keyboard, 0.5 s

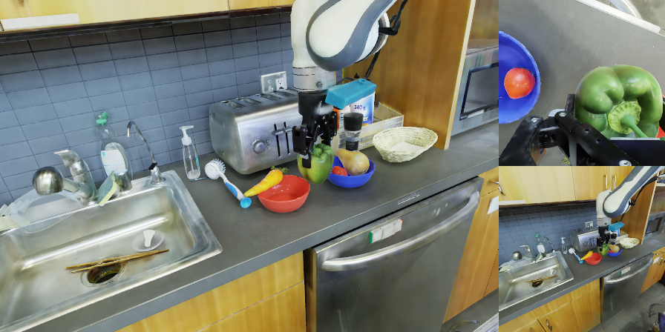R 128 297 639, 1 100 -1, -71 0 -71, 75. Camera 423, -5 42 91, 99 11 0

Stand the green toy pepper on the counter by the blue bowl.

> d28 f43 s11 e16 x40
